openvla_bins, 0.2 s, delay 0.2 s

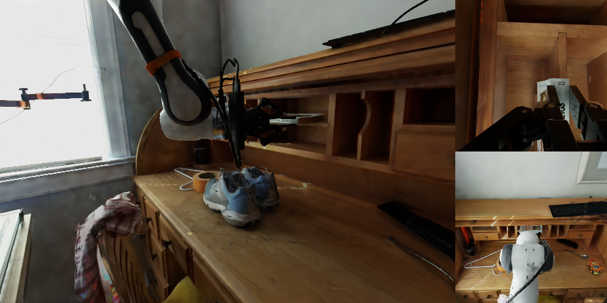R 174 -84 615, 100 -5 8, 3 98 18, 17. Camera 298, -4 -98 -20

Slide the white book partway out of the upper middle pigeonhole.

128 128 128 128 128 128 1
